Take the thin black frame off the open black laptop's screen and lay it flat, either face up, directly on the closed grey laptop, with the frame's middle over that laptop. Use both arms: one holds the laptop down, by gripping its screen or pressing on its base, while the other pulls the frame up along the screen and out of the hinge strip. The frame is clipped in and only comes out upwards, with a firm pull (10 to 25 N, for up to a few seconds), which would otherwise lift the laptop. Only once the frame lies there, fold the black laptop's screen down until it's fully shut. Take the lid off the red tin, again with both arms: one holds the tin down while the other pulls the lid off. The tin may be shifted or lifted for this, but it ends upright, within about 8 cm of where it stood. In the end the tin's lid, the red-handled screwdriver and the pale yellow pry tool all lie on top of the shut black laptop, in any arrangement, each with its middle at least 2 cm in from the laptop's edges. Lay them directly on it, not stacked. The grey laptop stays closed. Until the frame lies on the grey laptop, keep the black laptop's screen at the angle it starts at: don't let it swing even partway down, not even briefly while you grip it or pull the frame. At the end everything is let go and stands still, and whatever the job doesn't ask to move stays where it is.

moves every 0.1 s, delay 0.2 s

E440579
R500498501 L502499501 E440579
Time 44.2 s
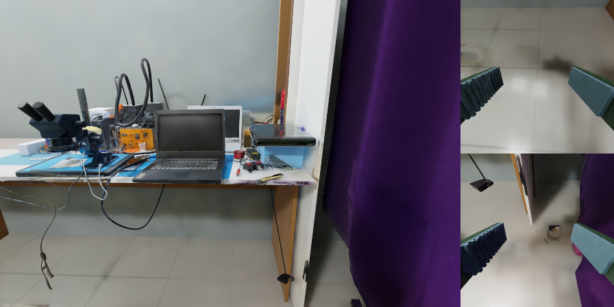C517 R600690396500565576600503498086e604660259 L397712379498569573600502502086e395662243 E498520

R499498501 L502499501 E475538
E498505
hold
R493476497502505504460 L516482505501504500460
R487454493503509508460 L532464508502508499460
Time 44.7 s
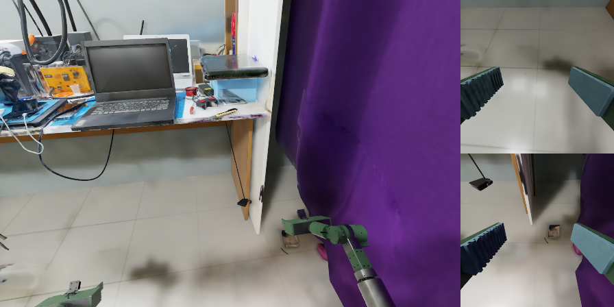C532 R565684410484565574598503519086e595654276 L370706351482569570597502523086e396656218 E488533

R482446492504510510467 L538456510503509499460
R483447492504511510486 L536457510502509499460
R483447492504511510493 L537458510502509499467
R483446492504510510500 L537457510503509499485
R483446493504510509500 L537457510503509499500
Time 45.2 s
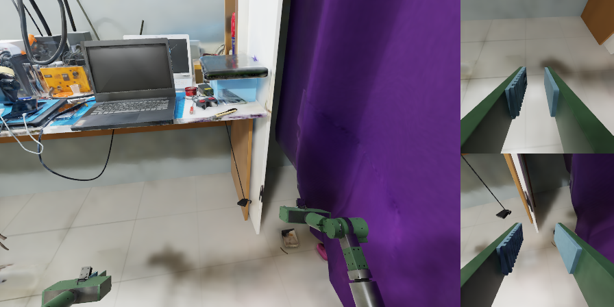C532 R557658406488558581598518501041e581654275 L388685356495566575600499507012e394656221 E488533

R483446493504511509500 L537457510502509499500
R482445492504511510500 L537457510502509499500
R482445492504510510500 L537456511503509499500
R483445492504510510500 L537456511503509499500
R483446492504510510500 L537456511503509500500
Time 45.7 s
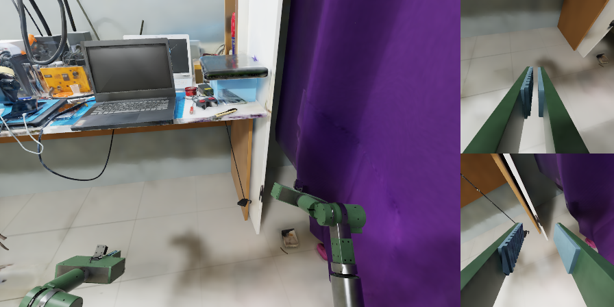C532 R548627402497550587591537482040e558647279 L410661362510563577599498489006e394654233 E488533

R482446492504510510500e477484520 L538456510502509500500
R483445492504511510500e484484526 L537456510502509499500
R485444493505511509500 L537455511503509499500
R483444493505510509500 L537456510503509499500
R482444492504510510500e479473529 L538455510503509499500
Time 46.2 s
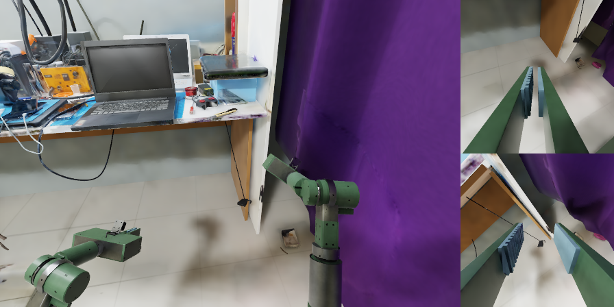C532 R540602398505544590579553469040e544638287 L427641366522560577597497474006e396651249 E488533

R483444492504511510500e486472536 L538455510503509499500
R485444493505511509500 L537455511503509499500
R484444492504510509500 L537455510502509499500
R483444491504510509500e483461532 L537456510502509499500
R483444491504510510500e489459537 L538455510503509499500
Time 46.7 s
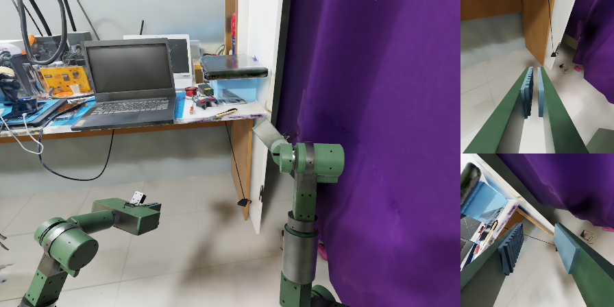C532 R532574395516540590561568459040e531622301 L447618371536556575591497459006e401642269 E488533

R486444492505511509500 L538455510503509499500
R484444492505511509500 L538455510503509499500
R483444491504510509500e489448528 L537455509503509499500
R483444491504510510500e491444522 L538455509503509500500
R487445492509509509500 L538456510503509500500
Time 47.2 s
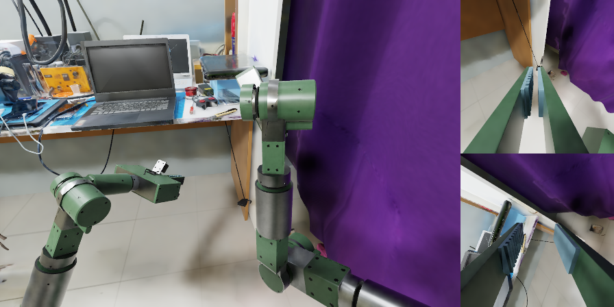C532 R522543390528537589537581455040e522598312 L469594377550552569582497443006e408626287 E488533

R490465494503506505500 L522472505501505499500e494467507
R496485497501502502500 L521472505501505499500e492469513
R498493499 L514482504501504500500
L506490501
hold
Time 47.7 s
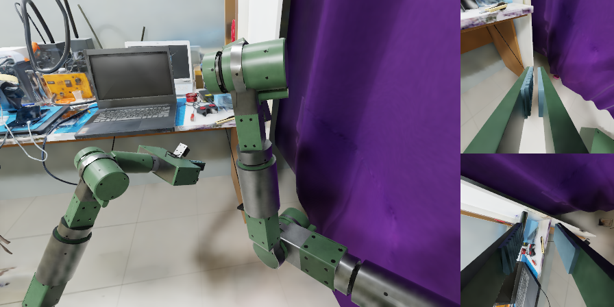C534 R522539386532533589528586458040e523593314 L484588379558549565576498435006e412622293 E488533

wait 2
R498492499500502501500 L505495501
R496484498501504503500 L509490503500502500500
R495480497501504503500 L511486503501503500500
R494480497500504503500 L511486503501503500500e491476499
R494480497500504503500 L510487503e490476499
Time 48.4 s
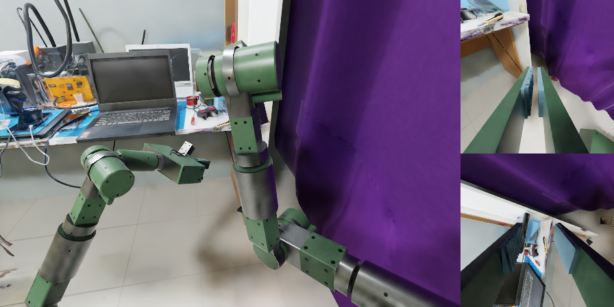C533 R517541388534533588524588458040e520594316 L482592381558549565575499434006e410622294 E488533

R495479497500504503500 L509487503500502500500
R495479497500504504500 L511486502501503500500
R494479497500504504500 L511487502
R494479497500504503500 L510487503500502500500
R495480497501503503500 L511486503500503500500e494475499
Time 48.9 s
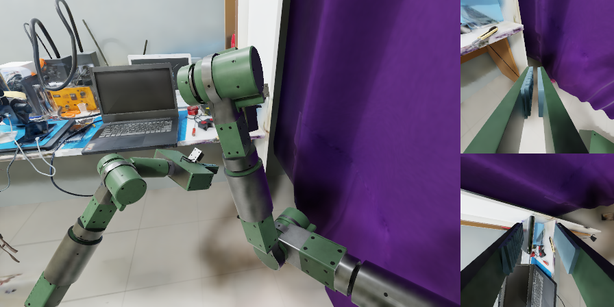C533 R516543384538534586514590458040e522594314 L491598381561548562571500430006e410623291 E488533

R496486498499503502500 L506491502e491480497
R496486498499503502500 L505491502501501500500
R495482498500504503500 L508489502501502500500
R495480498500504503500 L511487502501503499500
R495480497500504503500 L511487503
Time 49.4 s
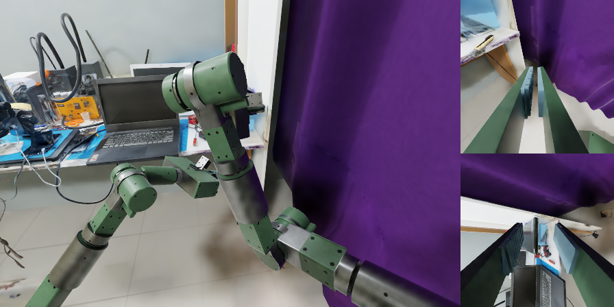C532 R512544383542536583506590458040e520591314 L494600383565547560568500427006e407622291 E488533

R496486498500503502500 L506492502e497484501
R498494499 L502496500e495492503
Re500503500
Re500505500
B504503501
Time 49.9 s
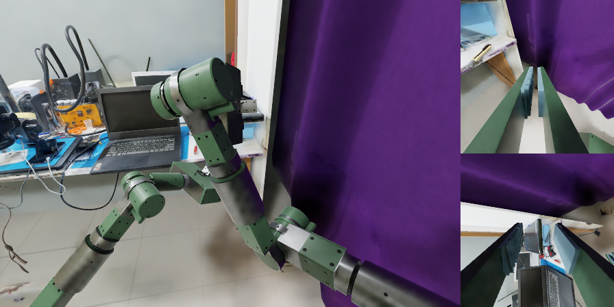C532 R514551381544537582503591458040e523595313 L500609381566546560567500426006e410627288 E488533

B508506502
B512509502
B515511502
B515511502
B516511502
B515511503
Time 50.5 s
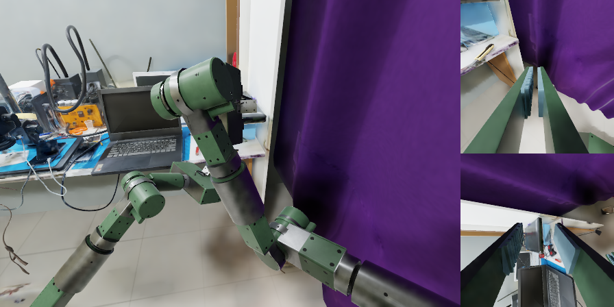C532 R509555388544537582503591458040e518599320 L495613389566546559567500426006e405631295 E488533

B516512503
B516512503
B516512502
B516512502
B516512502
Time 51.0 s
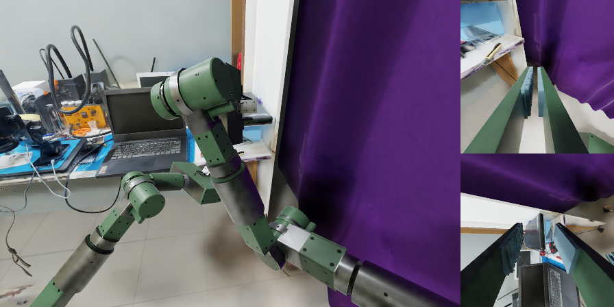C533 R506553386543537583504591458040e516597318 L492611386565546560568500427006e403629292 E488533

B515512503
B515512503
B515512502
B516511502
B516511502
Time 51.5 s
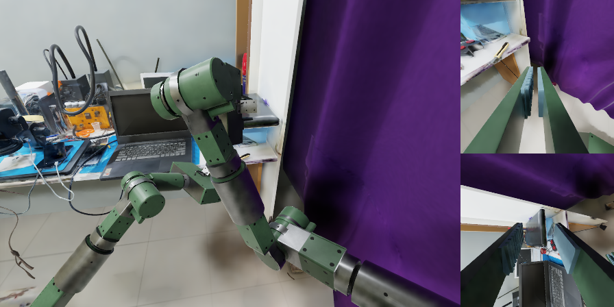C533 R511552386544537582503591458040e520596318 L496610387566546559567500426006e406628294 E488533

B516511502
B516512503
B516512503
B516512503
B516512502
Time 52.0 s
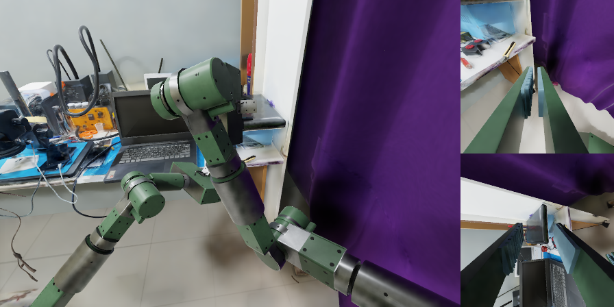C533 R510551384545537582503591458040e518595316 L496609385566546559566500425006e405627292 E488533

B515512502
B515512502
B515512503
B516511503
B516511502
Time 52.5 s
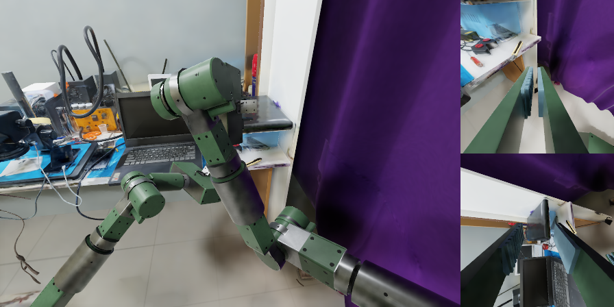C532 R509551384544537582503591458040e518595316 L495609384566546559567500426006e404627291 E488533

B516511502
B516512502
B516512502
B516512503
B516512503
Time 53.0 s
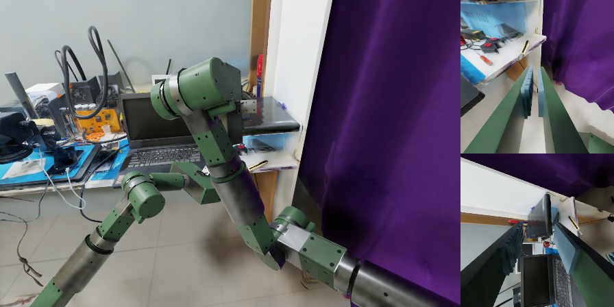C532 R509548386544537582503591458040e518593318 L495607387566546559567500426006e405625294 E488533

B515512503
B515512502
B515512502
B516511502
B516511502
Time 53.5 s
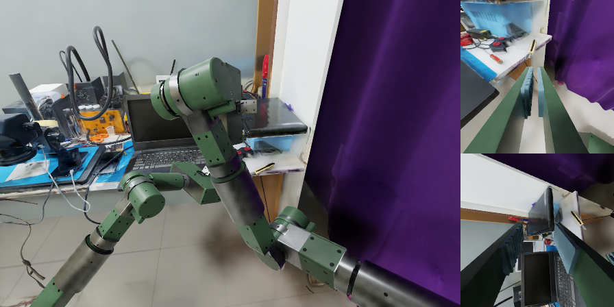C532 R515550382544537582503591458040e524595314 L500609382566546559567500426006e410627289 E488533

B516511503
B516512503
B516512502
B516512502
B516512502
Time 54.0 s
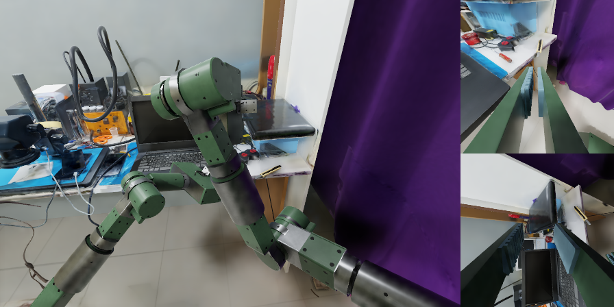C532 R512552390543537582503591458040e522597322 L498610391565546560568500426006e409628297 E488533

B515512503
B515512503
B515511503
B516511502
B516511502
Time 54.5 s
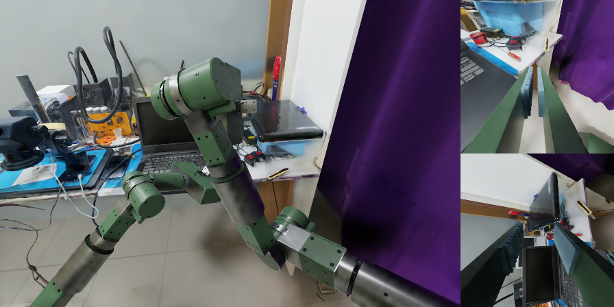C533 R511553383542537583504591458040e521597315 L497611383565546561568500427006e408629288 E488533

B516512502
B516512503
B516512503
B516512502
B516512502
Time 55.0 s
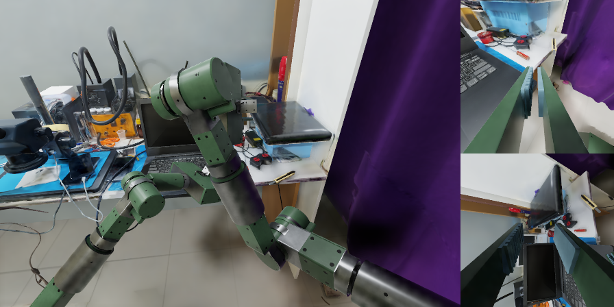C533 R510551388544537582503591458040e520596320 L496610389566546560567500426006e407628295 E488533

B515512502
B515512502
B515511503
B516511503
B516511503
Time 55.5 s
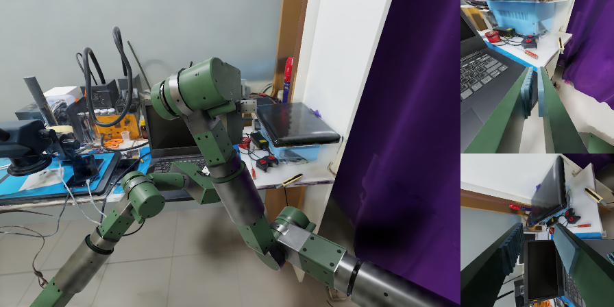C532 R511551383544537582503591458040e520596315 L497610384566546560567500426006e407628290 E488533

B516512502
B516512502
B516512502
B516512502
B516512502
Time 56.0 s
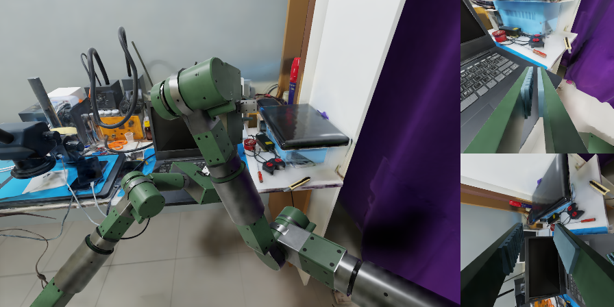C532 R511551382544537582503591458040e520596314 L497609383566546560567500426006e407627289 E488533

B516512503
B515511503
B515511503
B515511502
B516512502
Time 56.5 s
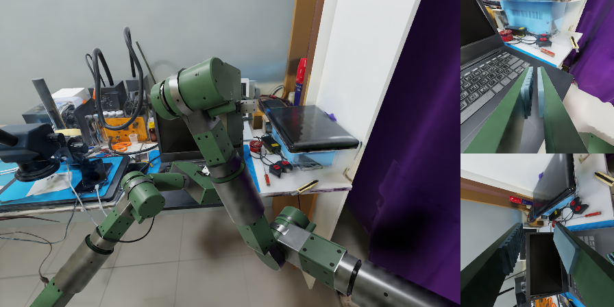C533 R508549387543537582503591458040e517593319 L494607387565546560567500426006e404625294 E488533

B516512502
B516512502
B516512502
B516512502
B516512503
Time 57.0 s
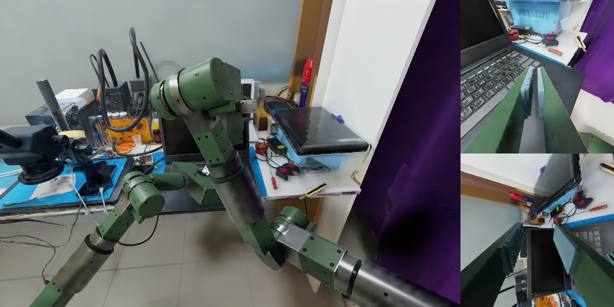C532 R511548385543537582503591458040e521593316 L497606385565546560567500426006e408625291 E488533

B516512503
B516511503
B516511502
B515511502
B515512502
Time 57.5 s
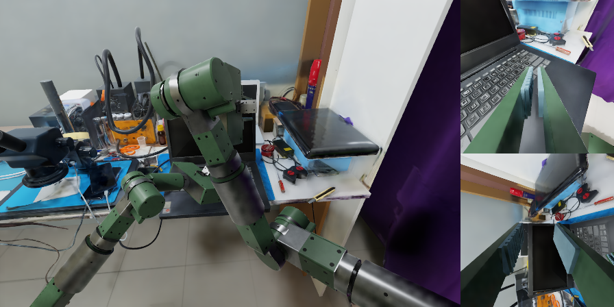C532 R510550384543537582503591458040e520595316 L496608385565546560567500426006e407627291 E488533

B515512503
B516512503
B516512503
B516512502
B516512502
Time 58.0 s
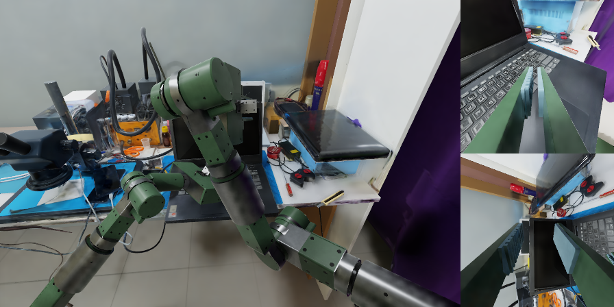C532 R510548383544537582503591458040e519592315 L496606384566546560567500426006e406624291 E488533

B516511502
B516511503
B516511502
B516512502
B516512502
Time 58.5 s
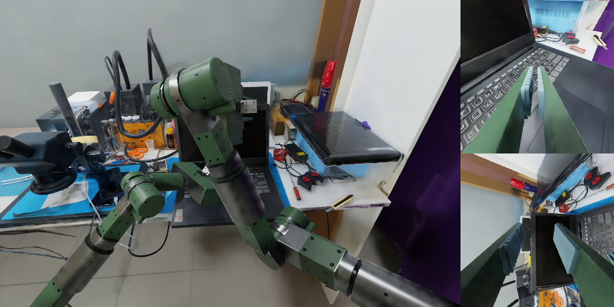C533 R510551383543537583504591458040e520596315 L496609383565546560568500426006e407628289 E488533

B516512503
B516512503
B515512503
B515511502
B515511502
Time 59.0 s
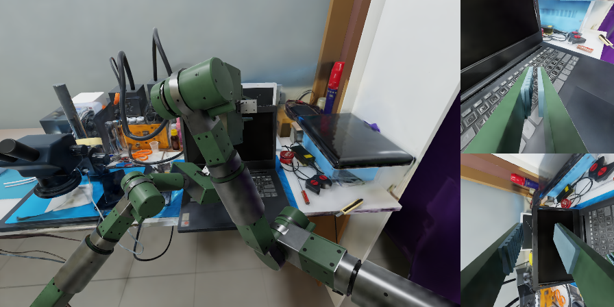C533 R509551382544537582503591458040e518595314 L495609382566546559567500425006e404627290 E488533

B516511502
B516512502
B516512502
B516512503
B516512503
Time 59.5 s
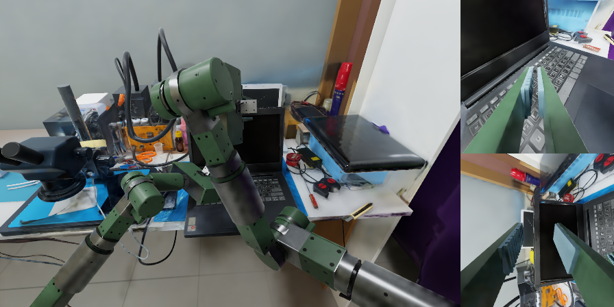C532 R511551384544537582503591458040e520595316 L497609384566546560567500426006e407627291 E488533

B516512503
B516512502
B512509502
B507506501
hold
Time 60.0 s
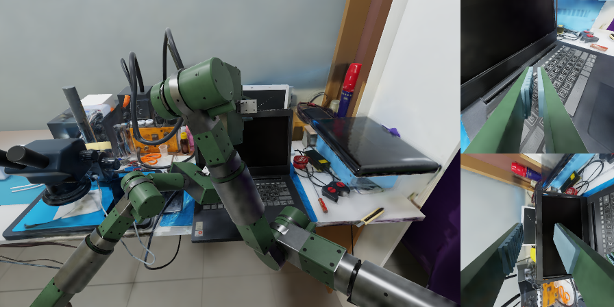C532 R511555383544537582503591458040e520600315 L496613384566546559567500426006e407631290 E488533

hold
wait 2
R501503506501500500500e501504499
R504509520505501501500e505515496
R507518535509501501500e510528493
R509527542511500500500e514537489
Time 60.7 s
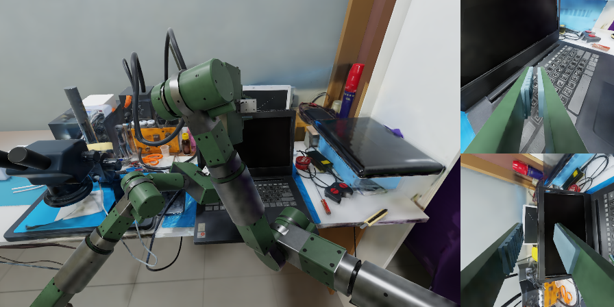C532 R512556386544534583502592462040e522603313 L498613383566546559567500426006e407631290 E488533

R507531541511500500500e515538487
R505530533509499500500e513532487
R503521520506498500500e509522490
R501510508e504510495
R500503502
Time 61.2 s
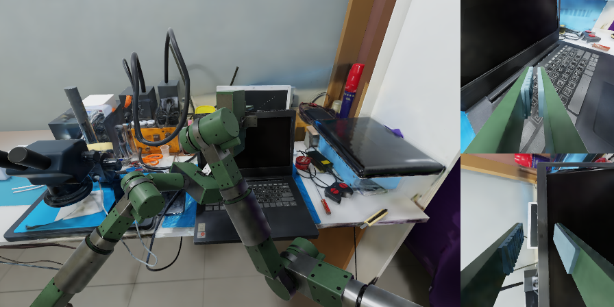C532 R515569404543519588502598478040e527617309 L498613383566546559567500426006e407631290 E488533

hold
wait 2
R500501502 L504504503500501500500
R500501505 L507507507
R500502507e512497517 L508508508
R501502507e514496520 L508508508
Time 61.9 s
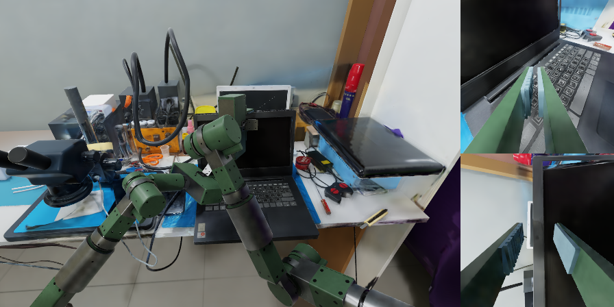C532 R515570406543519589501598479040e529618309 L499616385566547559567500425006e408631290 E488533

R502500507 L508509508
R501500506 L508509507e499495505
R500501506 L508508507500501500500e497494506
R500502506e509496513 L508507508
R500502507e510495514 L508508508
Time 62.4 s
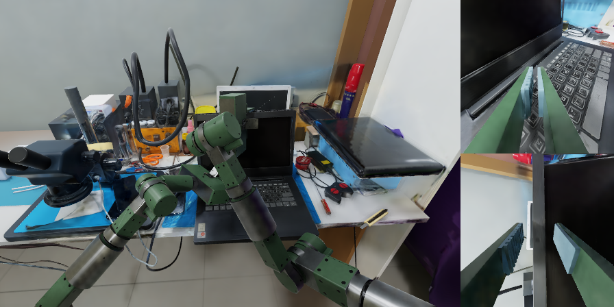C532 R516571409543518588501598479040e533617314 L503620389566547558566500425006e410630291 E488533

R501501507 L508508507
R501501504 L505505505
R501501506 L502504502e494496504
R500502508 L500505500e492497503
R500502509e505495509 L499506500
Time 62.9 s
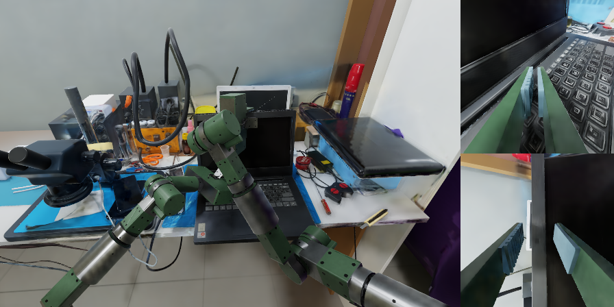C532 R516571412543518588502598479040e536616318 L506623391567546558566500424006e410629292 E488533

R500501507e505495509 L499504501
R502500505 L499506500
R501501504 L499507499
R501501503 L500507499
R500501502 L499507499
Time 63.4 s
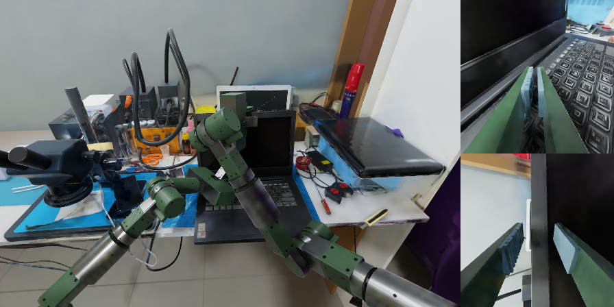C532 R516572415543518588502598479040e537615320 L506624391567545559566500425006e409629292 E488533

R500500501500501500461 L499505499e496498501
R500500500500501500461 L499504500e496498502
R500500500500500500476 L498505500
R500500500500500500481 L499505499
R500500500500500500481 L499504499
